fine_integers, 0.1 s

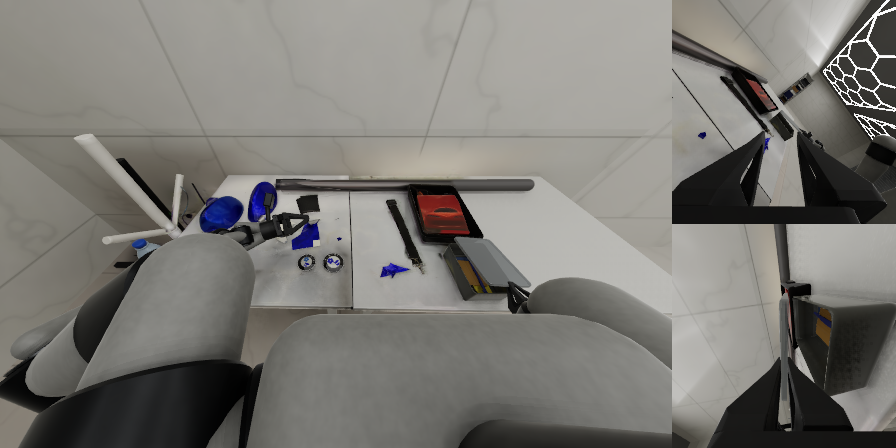R 314 -451 123, 99 1 -10, -10 12 -99, 7. L 490 159 227, 34 -94 7, -62 -16 77, 39. Base. Camera 64 60 648, 69 0 -72, 0 -100 0
31449,-45119,12303,-11948,13351,-10714,719,48990,15948,22744,15360,-2660,8250,3859,0,0,0

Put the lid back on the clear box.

31331,-45469,12058,-11799,13490,-10749,0,48991,15923,22750,15350,-2673,8248,4020,0,0,0
